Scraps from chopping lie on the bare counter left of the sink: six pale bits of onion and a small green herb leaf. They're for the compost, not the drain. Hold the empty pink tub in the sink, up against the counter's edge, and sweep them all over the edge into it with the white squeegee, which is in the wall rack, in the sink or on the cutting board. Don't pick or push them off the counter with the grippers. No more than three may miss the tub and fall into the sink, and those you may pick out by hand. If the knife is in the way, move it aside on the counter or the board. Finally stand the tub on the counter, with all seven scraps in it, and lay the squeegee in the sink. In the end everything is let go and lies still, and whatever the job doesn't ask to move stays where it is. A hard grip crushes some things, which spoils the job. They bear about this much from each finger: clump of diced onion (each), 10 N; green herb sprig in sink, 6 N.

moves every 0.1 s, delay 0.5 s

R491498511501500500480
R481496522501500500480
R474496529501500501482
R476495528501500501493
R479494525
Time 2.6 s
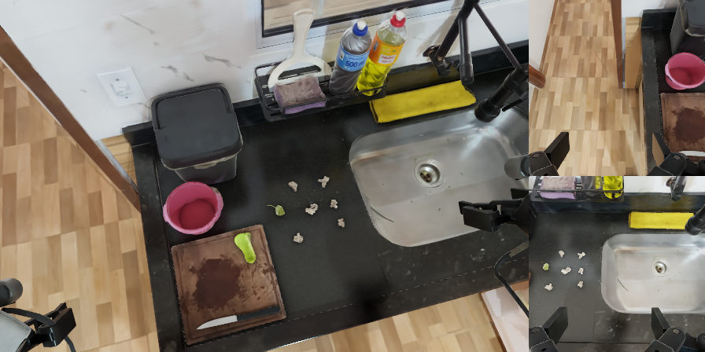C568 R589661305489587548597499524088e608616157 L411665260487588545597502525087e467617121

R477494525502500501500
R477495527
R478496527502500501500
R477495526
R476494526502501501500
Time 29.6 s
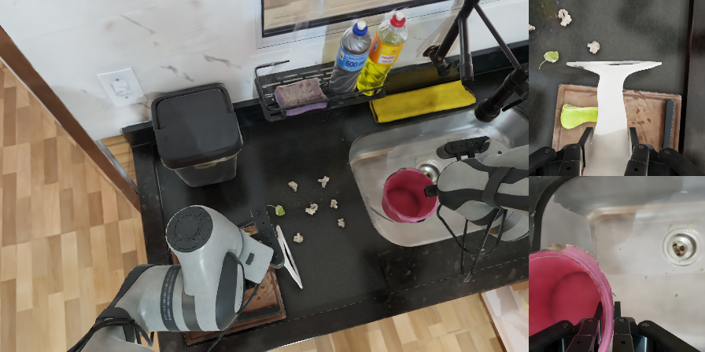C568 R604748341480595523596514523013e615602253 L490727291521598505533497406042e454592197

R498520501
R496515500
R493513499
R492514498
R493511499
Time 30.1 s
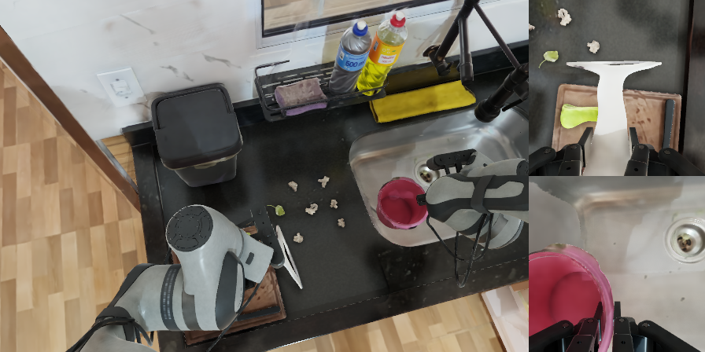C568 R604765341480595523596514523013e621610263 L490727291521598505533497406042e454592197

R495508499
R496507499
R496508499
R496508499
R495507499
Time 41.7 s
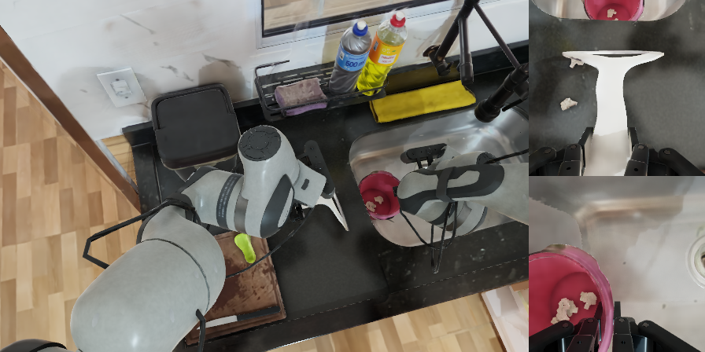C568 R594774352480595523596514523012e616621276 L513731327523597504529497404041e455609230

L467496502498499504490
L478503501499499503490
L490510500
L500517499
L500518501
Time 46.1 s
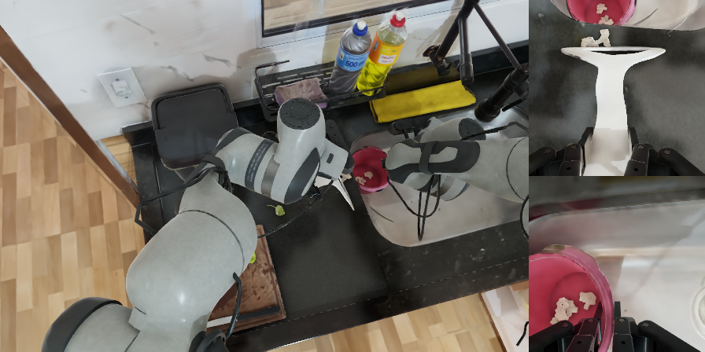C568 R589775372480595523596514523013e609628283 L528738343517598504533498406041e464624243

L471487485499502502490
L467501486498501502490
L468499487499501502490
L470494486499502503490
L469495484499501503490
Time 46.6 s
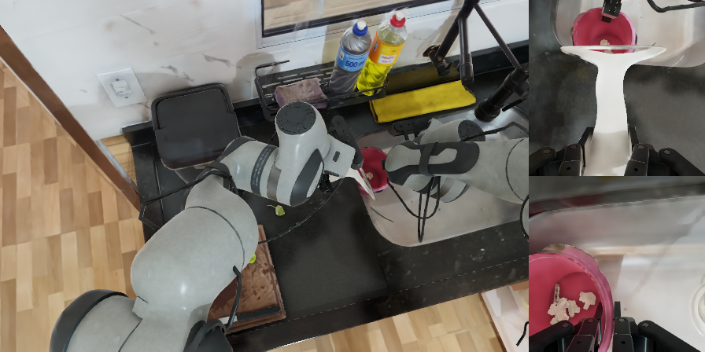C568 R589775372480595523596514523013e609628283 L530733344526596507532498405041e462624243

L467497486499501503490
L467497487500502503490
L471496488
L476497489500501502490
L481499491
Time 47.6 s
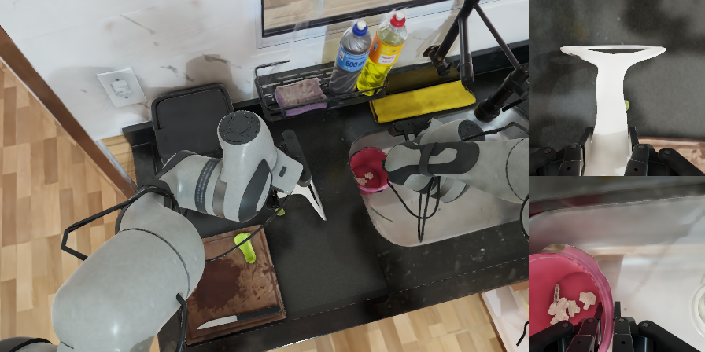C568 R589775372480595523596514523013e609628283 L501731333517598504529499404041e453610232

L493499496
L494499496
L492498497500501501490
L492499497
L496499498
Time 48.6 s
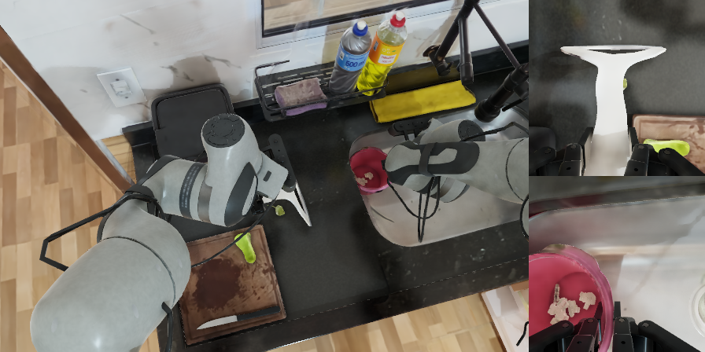C568 R589775372480595523596514523013e609628283 L493731330515599503528498404041e451608229

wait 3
L486499495500500502490
L473498489500501503490
L464496486499501504490
L467496487499501503490
L470499488499502503490
L469501487500502503490
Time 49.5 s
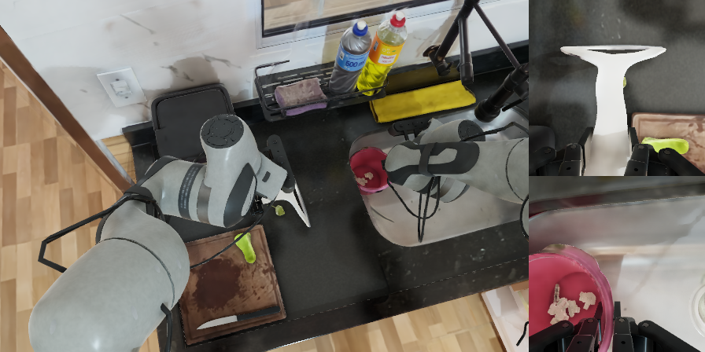C568 R589775372480595523596514523013e609628283 L492731330514599502527498404041e450607228

L480507492
L493513497
L502518501
L500518502
L511510506
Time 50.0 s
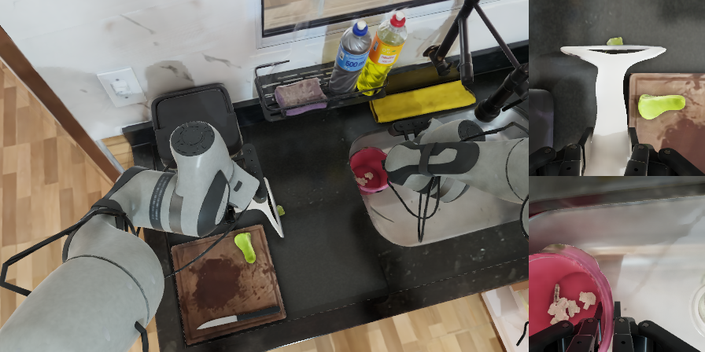C568 R589775372480595523596514523013e609628283 L473730322508600501525499403041e447603223

L526504508
L537502510
L534502510
L529501511
L532501511
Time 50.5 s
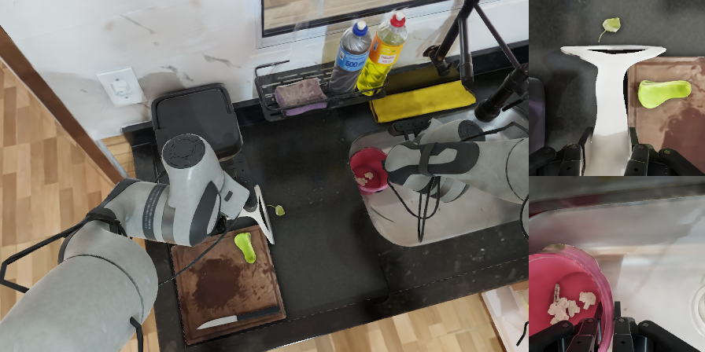C568 R589775372480595523596514523013e609628283 L475736323508600501525499403041e448605226

L534501510
L533501511
L531501511
L532501511
L530501509
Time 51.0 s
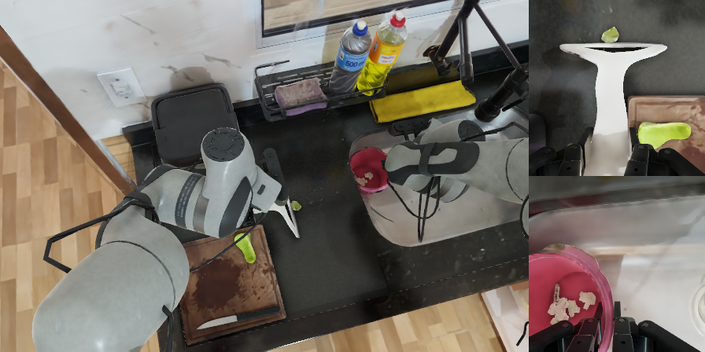C568 R589775372480595523596514523013e609628283 L493736327508600501525499403041e453609231

L525501508
L518501507
L509501505
L508501504
L509501504
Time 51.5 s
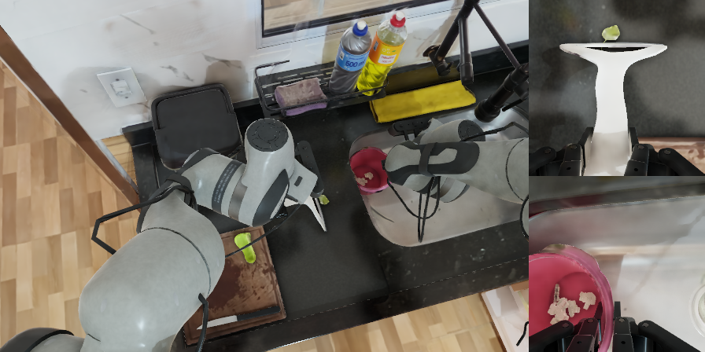C568 R589775372480595523596514523013e609628283 L509737331508600501524499403041e458613235

L511501504
L509502504
L506501504
L506501503
L507501503
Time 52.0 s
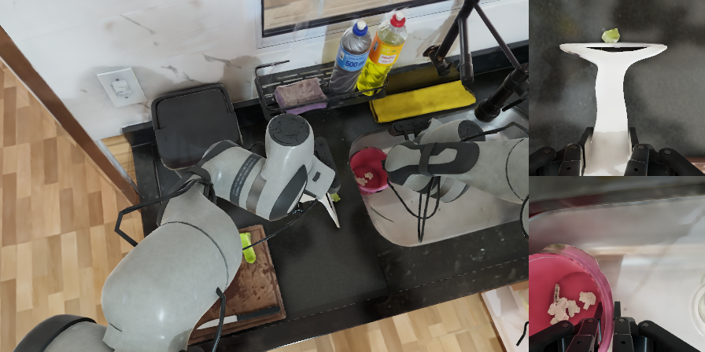C568 R589775372480595523596514523013e609628283 L515736333508600501525499403041e461616237

L506501503
L503501503
L501501501
L500501501
hold
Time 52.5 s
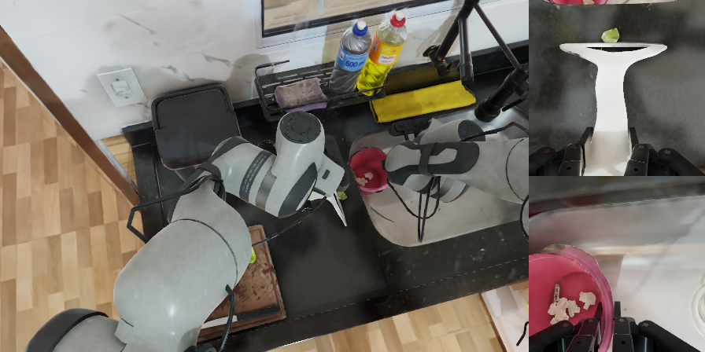C568 R589775372480595523596514523013e609628283 L520737334508600501525499403041e463618239

hold
hold
hold
hold
hold
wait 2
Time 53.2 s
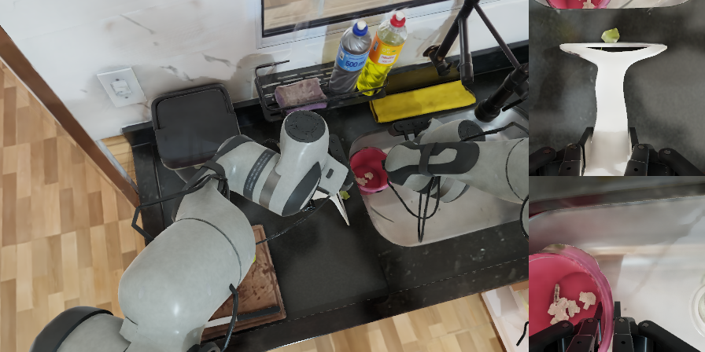C568 R589775372480595523596514523013e609628283 L521737334508600501525499403041e463619239

R504499501
R508499502 L501500500
R510499492 L502500500
R512499482 L503500501
R513498475 L502500501
R512497477 L501500501
R511498479 L501499500
R511498479 L502499500
R506498487 L513504503500500497490
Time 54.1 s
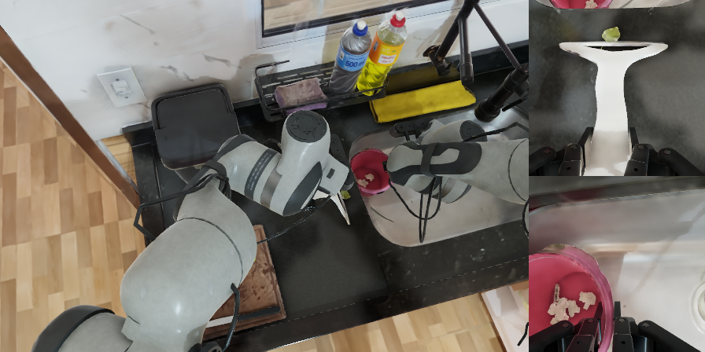C568 R590775368480595522596515524013e610627282 L521737335508600501525499403041e464619239

R500497497 L523509506501500493490
R499498503 L532512509502500489490
L531512508503500489490
L520494505502500492490
L511479501501500494490
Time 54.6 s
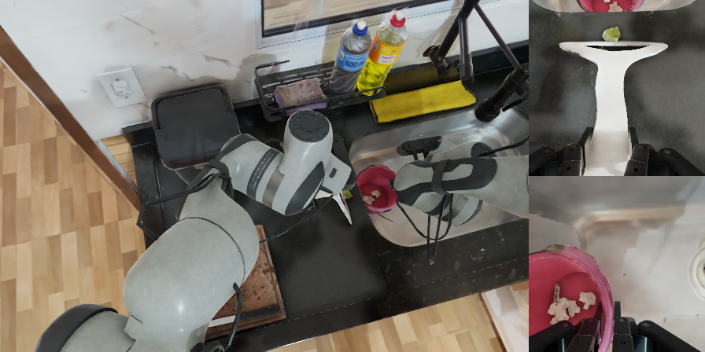C568 R593775356480595522596514524013e614623278 L525738336510599502525499403041e464621241

L500470487500497497490
L494476473500494500490
L496489476500495500490
L500490478501495499490
L498490476500492499490
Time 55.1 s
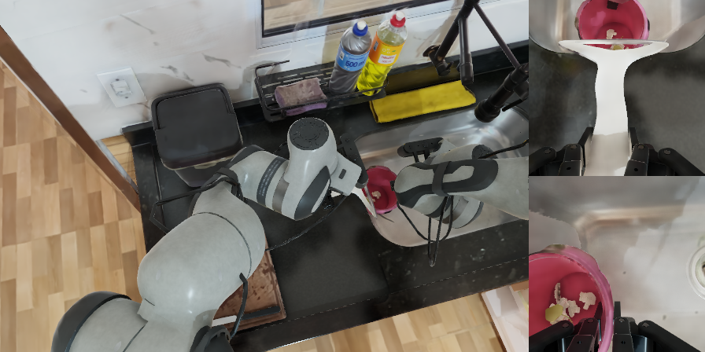C568 R593774356480595523596514524013e614622278 L536738339524597506526499403041e464623242

L498485466500491499490
L498482465501492499490
L498485468501492499490
L497487468501491499490
L498486467500491499490
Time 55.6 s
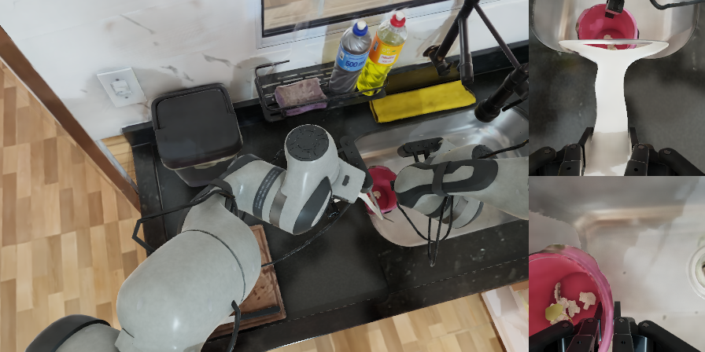C568 R593774356480595523596514524013e614622278 L535730326524597509538499408041e462612231

L498485467500491500490
L498485468501492500490
L498486468501492499490
L497487470501492499490
L497490475500493499490
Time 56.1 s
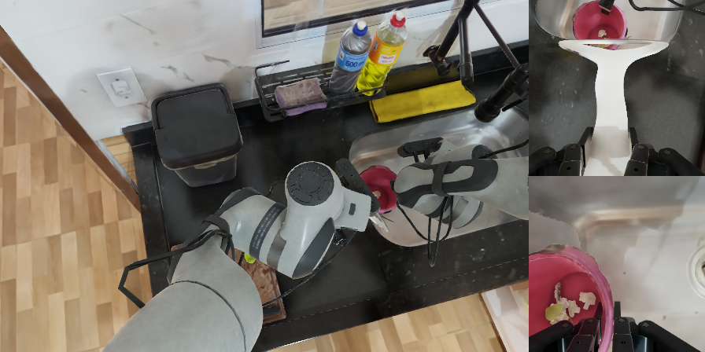C568 R593774356480595523596514523013e614622278 L534722311523596513551499414041e462602218

L499491481500495500490
L498496489
L498496491500497500490
L498497490500497500490
L499495488501497500490
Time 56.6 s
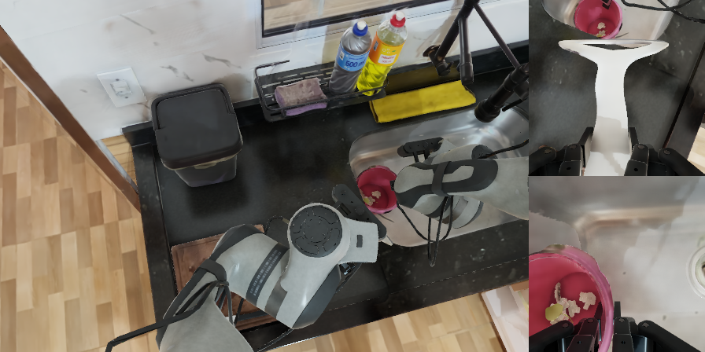C568 R593774356480595523596514523012e614622278 L533715296522596518564500423041e461595203

L499495489
L498497492500498500490
L498498493
L498497492500498500490
L499496491
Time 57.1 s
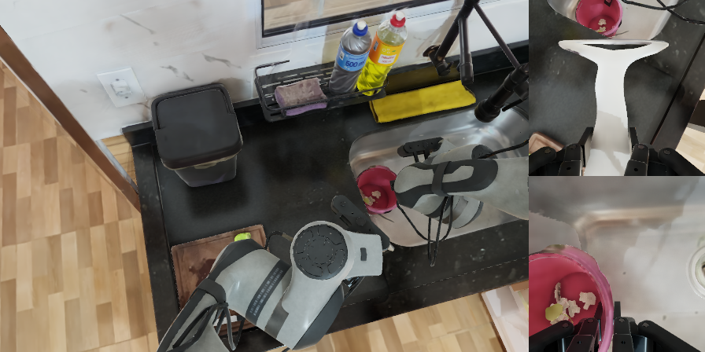C568 R593774356480595523596514523012e614622278 L533713291521596519568500427041e460593196

L499498494
L499500497
L498501499
hold
hold
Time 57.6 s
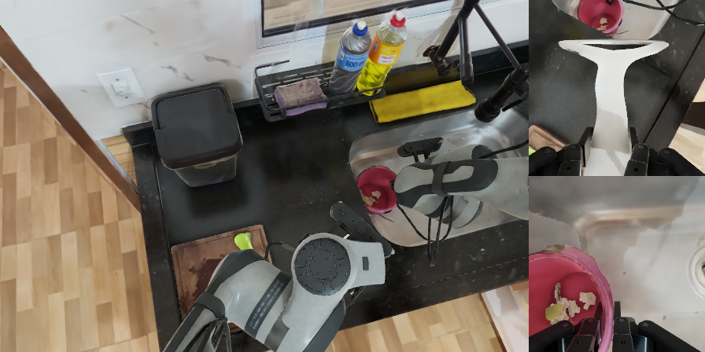C568 R593774356480595523596514523013e614622278 L533712288521596520570500428041e460592193

hold
hold
hold
hold
hold
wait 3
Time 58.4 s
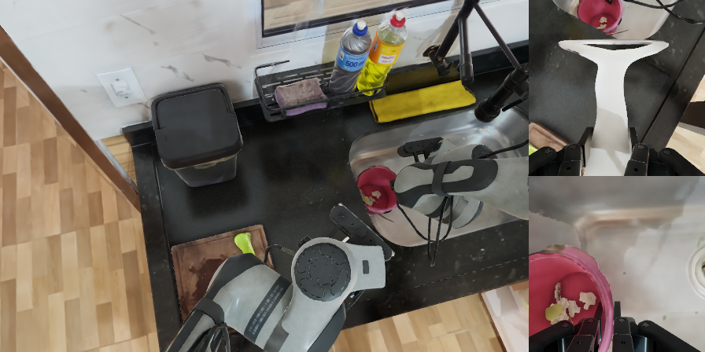C568 R593774356480595523596514523013e614621277 L532712287521596520570500429041e459592192

R505484502
R511468503
R511451502
R509448499
R503449498
R503448499
R496459499
R485471498
R474490497
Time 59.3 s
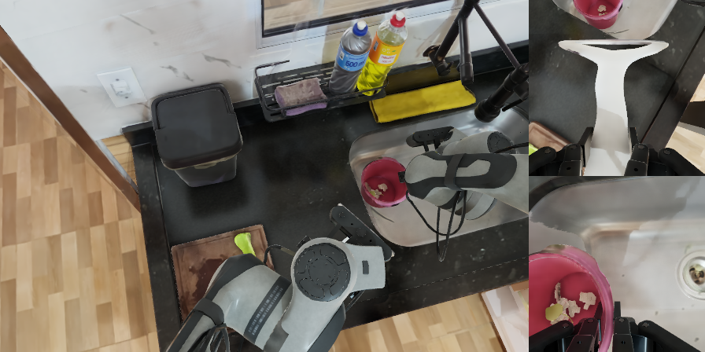C568 R594757357480595523596514524013e612612268 L532712287521596520570500429041e459592191

R474498497
R476501498
R476500500
R475500500
R475500499
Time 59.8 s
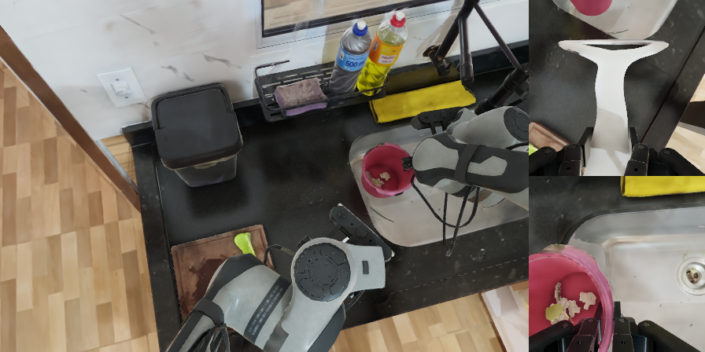C568 R586739356480595522596515524013e605601256 L532712287521596520570500429041e459592191

R476501499
R478500500
R489500502
R492501503
R493502503
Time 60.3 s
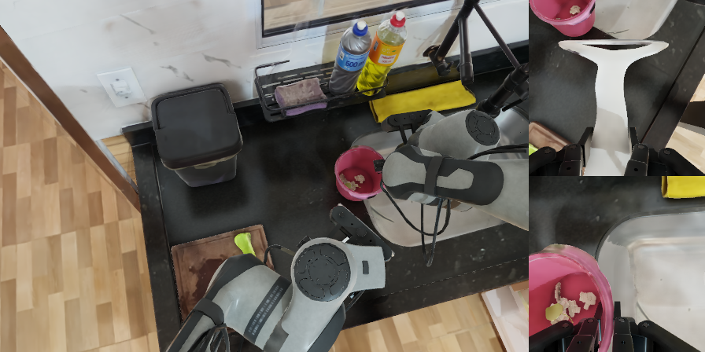C568 R569739354479595522596515524013e599601256 L532712287521596520570500429041e459592191

R488502503
R491501503
R500500505
R503504505
R504506505
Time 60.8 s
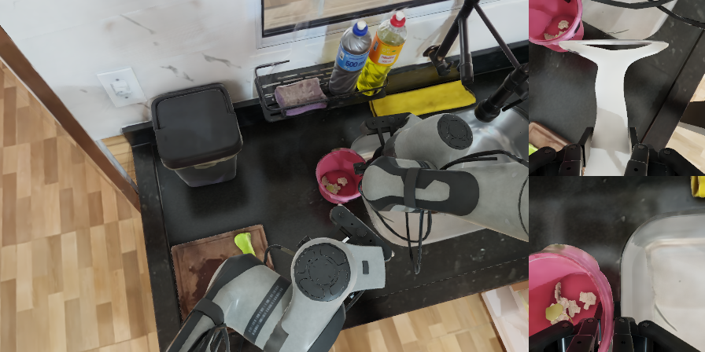C568 R559740352480595522596515524013e595601257 L532712287521596520570500429041e459592191

R503508505
R503507505
R502506505
R503506505
R504503505
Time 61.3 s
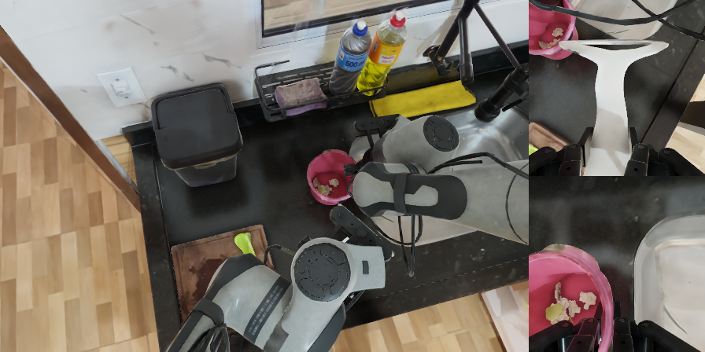C568 R555742352480595522596515524013e594602258 L532712287521596520570500429041e459592191

R505501505
R505499504
R505499504
R505499504
R505499504
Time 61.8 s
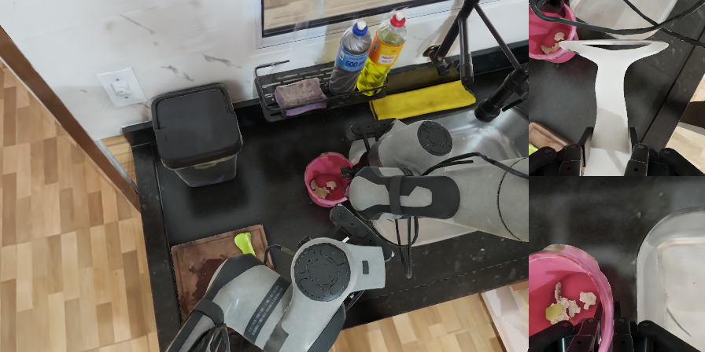C568 R554745352480595522596515524013e593603261 L532712287521596520570500429041e459592191

R503499503
hold
hold
hold
hold
hold
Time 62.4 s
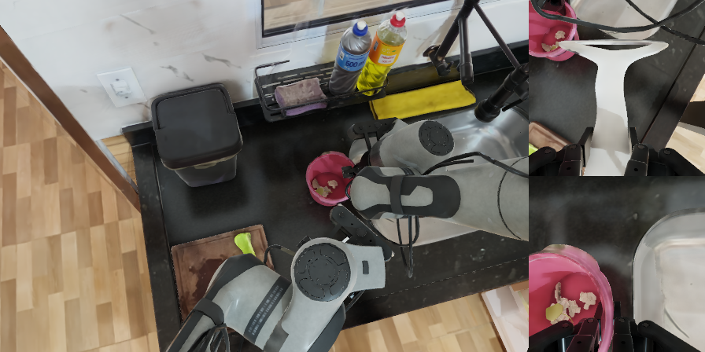C568 R555745353480595523596514524013e593604261 L532712287521596520570500429041e459592191

hold
R500500500500499500540
R500500500500499500540
R503479498500500500540
R505459494500500500535
R506445488498501501526
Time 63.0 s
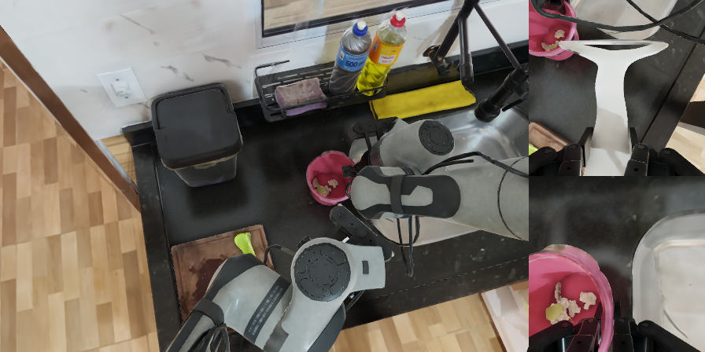C568 R555744353480595523596514523013e593603260 L532712287521596520570500429041e459592191

R504449483496503501517
R501462479492507501508
R498470473488511501500
R495480472487513502500
R494485474488513502500
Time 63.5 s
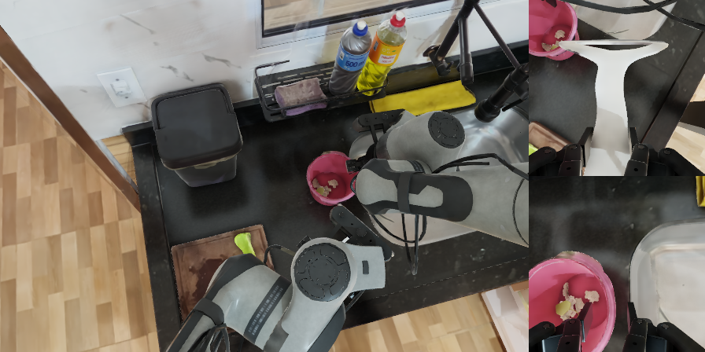C568 R557727351481595523597514522054e592597249 L532712287521596520570500429041e459592191

R494491475487512502500
R493492475487512502500
R493491476488512502500
R494491475488512502500
R493491474487513502500
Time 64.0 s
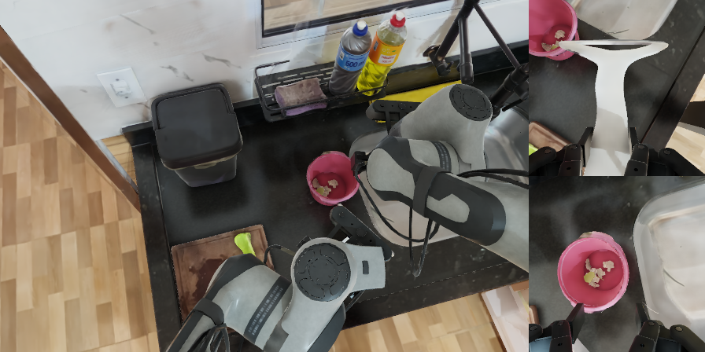C568 R556714338481598507598519497058e589592232 L532712287521596520570500429041e459592191

R493491475487513502500
R493492475488512502500
R493491475488512502500
R493491474488512502500
R493491475488512502500
